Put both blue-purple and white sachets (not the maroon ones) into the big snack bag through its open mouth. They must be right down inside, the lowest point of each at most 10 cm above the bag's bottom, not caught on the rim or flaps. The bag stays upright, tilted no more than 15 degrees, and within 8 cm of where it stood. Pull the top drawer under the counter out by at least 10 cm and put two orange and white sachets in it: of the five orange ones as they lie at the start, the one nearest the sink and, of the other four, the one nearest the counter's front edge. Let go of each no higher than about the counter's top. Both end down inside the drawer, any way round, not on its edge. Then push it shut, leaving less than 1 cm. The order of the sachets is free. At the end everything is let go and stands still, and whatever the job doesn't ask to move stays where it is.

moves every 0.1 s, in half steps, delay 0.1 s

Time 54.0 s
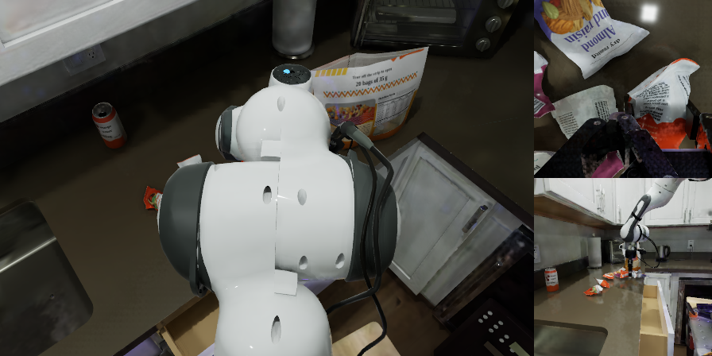C556 R510719394501600501429501429045e503587295

R515444473
R513468471
R511482472
R509484474
R510482476
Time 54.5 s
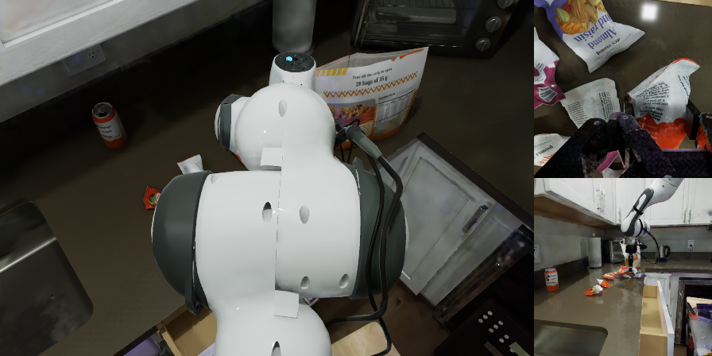C556 R510712393501600501429501430045e503585291

R509482481
R506484486
R504490491
R501496496
hold
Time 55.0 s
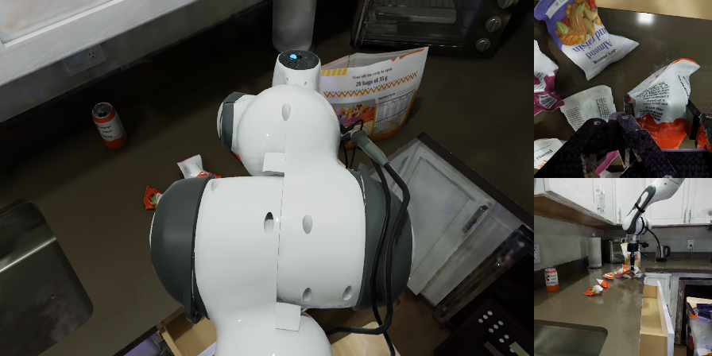C556 R512710390500600499429500430045e504583288

R499504502
R499504504
R499504504
R500504506
R500504506
R500504506
R500504506
R500504506
R500504500500506500490
R503504495502514499490
R504506484502530499490
R507506475502544499490
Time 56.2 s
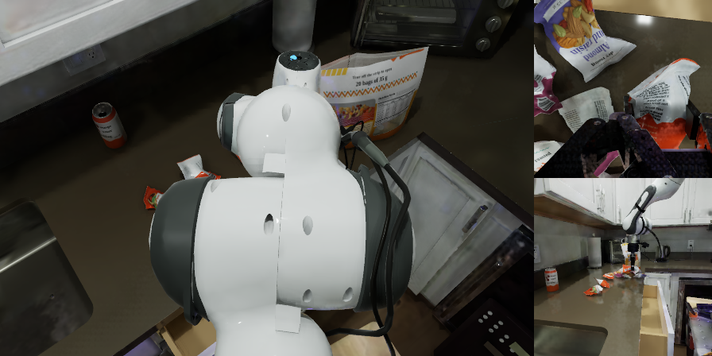C556 R512710389500600499428499431045e504583288

R509506466502554499490
R508502460504558499490
R506498457504558499490
R504494455504560501490
R502494454504560501490
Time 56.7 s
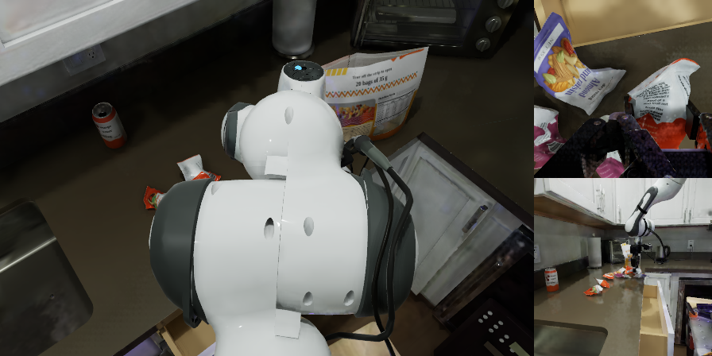C556 R514713385500600497411499455045e504582287

R502494454504560501490
R502494454506560500490
R500494454506560500490
R502494454504560501490
R501494452504560501490
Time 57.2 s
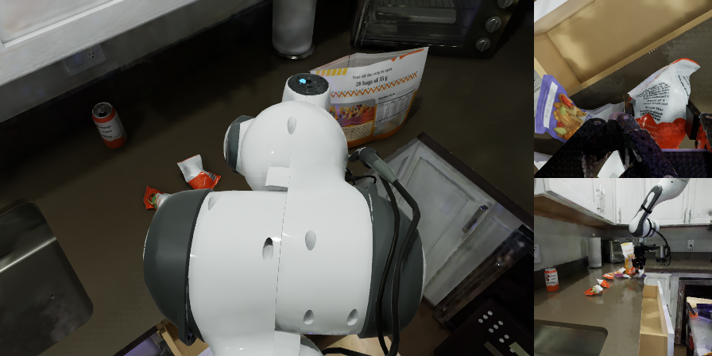C556 R516714378500600498401500488045e504580283

R502494454504560501490
R502494454506560500490
R502496454506560498490
R502496454504560499490
R503496453504560499490
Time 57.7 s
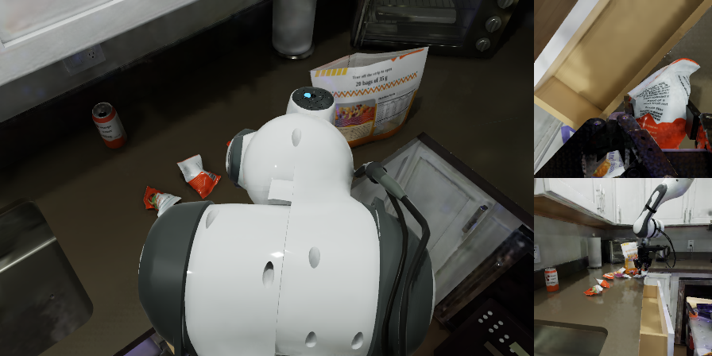C556 R518715371500600498402500522045e504579278

R506494455504560499490
R506494455506560498490
R505494453506560498490
R505498453503558497490
R506500455503556497490
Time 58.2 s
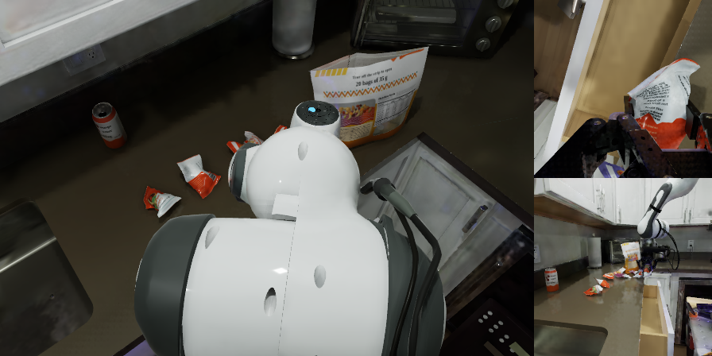C556 R519716364499600498416500554045e504577274

R506508461504548499490
R507516465504542499490
R506530469504534499490
R505542474504528499490
R505556482504520499490
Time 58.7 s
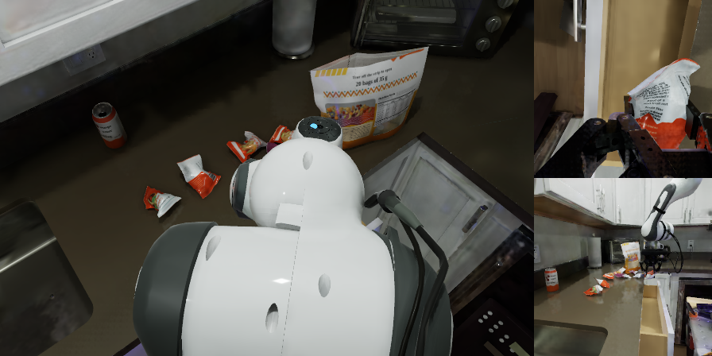C556 R520719359499600498432501573045e505577273

R505566488504514499490
R505556495502510499490
R503552497502510501490
R500546500502508501490
R499542502502508501490
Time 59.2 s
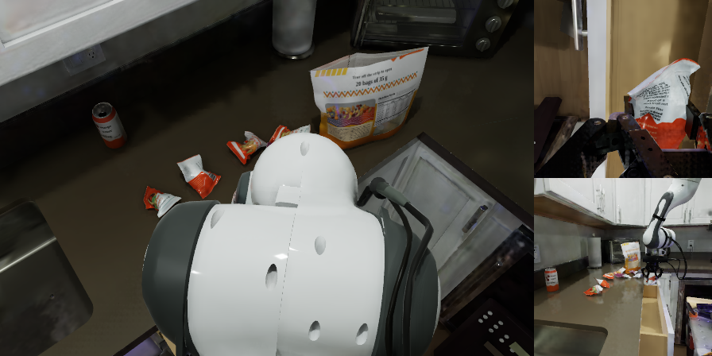C556 R521729356501600499435501576045e505579279

R498530501502506501490
R497526503
R497522503
R495522505
R495522505
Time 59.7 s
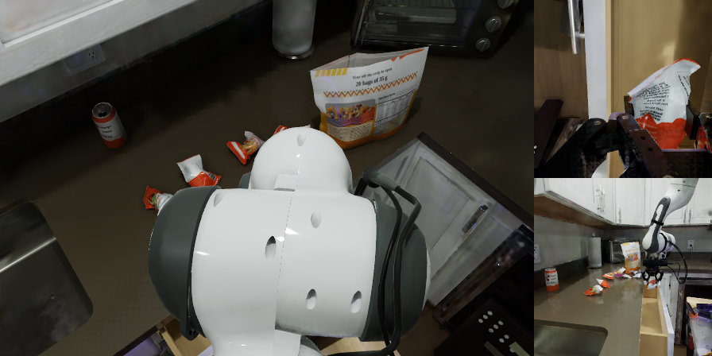C556 R522734356501600498436502577045e504581283

R497522505
R497522505
R500516506503502503521
R500510506503502503521
R500504508502502501521
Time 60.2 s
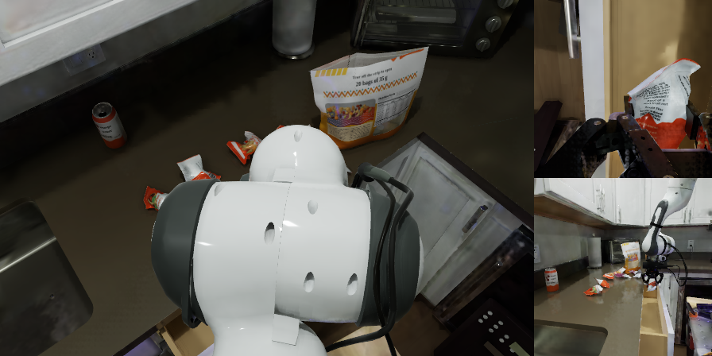C556 R521737355501600499436502577048e504582286

R502500508502502501515
R502500508502504501506
R502500508
R502500506
R501502504
